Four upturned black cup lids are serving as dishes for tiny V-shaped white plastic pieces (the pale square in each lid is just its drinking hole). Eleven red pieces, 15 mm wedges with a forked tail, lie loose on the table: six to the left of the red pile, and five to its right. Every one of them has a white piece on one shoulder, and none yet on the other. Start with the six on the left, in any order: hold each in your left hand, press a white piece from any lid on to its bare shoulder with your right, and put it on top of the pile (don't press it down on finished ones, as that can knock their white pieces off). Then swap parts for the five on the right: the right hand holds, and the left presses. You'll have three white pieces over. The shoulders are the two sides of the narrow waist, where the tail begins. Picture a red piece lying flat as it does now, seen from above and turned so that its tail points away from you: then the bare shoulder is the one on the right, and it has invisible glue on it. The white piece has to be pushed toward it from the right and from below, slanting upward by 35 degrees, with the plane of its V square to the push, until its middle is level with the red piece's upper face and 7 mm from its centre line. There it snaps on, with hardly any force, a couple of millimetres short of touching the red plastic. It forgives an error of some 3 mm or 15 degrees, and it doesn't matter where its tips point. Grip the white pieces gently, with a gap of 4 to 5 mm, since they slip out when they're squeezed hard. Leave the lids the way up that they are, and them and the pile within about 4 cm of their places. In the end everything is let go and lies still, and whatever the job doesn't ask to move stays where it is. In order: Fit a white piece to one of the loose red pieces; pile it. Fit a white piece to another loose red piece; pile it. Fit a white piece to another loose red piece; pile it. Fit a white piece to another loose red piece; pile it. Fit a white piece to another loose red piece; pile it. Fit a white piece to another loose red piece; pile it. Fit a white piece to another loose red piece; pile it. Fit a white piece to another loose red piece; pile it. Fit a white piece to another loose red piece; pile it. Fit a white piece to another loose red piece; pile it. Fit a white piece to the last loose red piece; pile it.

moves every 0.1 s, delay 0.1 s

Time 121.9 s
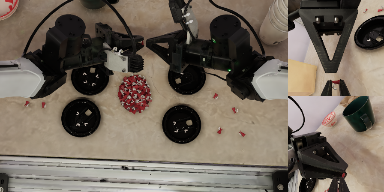C576 R508692329410531531543563565005 L504695330589532532500571430013

R500501501
R499497501
R499498500
R499497500
R500498500
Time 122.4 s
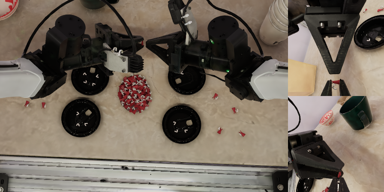C576 R508693329410531531544563564005 L504695330589532532500571430013

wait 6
R500500500
hold
R499500501
hold
hold
R498500501
R498501501
R498501501
R498503500
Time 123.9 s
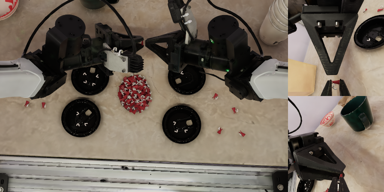C576 R507692330410530532544563564005 L504695330589532533500571430013

R498502500
R498501500
R498501500
R498501500
R497502500
